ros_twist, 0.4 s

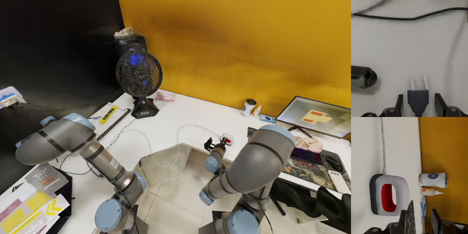R 497 -336 145, 80 -50 -34, 28 -18 94, 37. L 405 739 25, -13 -38 -92, -95 31 0, 44. Camera -73 11 965, 69 3 -73, 6 -100 2

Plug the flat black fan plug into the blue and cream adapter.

right_twist: {linear: {x: 0.000, y: 0.000, z: 0.000}, angular: {x: 0.00, y: 0.00, z: 0.00}}
right_gripper: {position: 0.037}
left_twist: {linear: {x: 0.000, y: 0.000, z: -0.002}, angular: {x: 0.01, y: 0.00, z: 0.00}}
left_gripper: {position: 0.040}
